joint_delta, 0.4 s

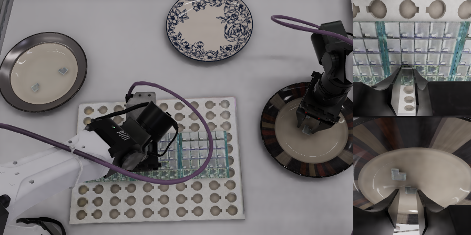R joints 11 112 70 -48 -2 39, 305 -217 24, -1 1 -100, -46 -89 -1, 28. L joints -43 86 44 -32 -15 -43, 211 145 37, 35 2 -94, 6 -100 0, 16. Camera -2 5 854, 36 9 -93, 4 -100 -8

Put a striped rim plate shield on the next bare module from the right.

R499504495503499500501 L500500500500501500496
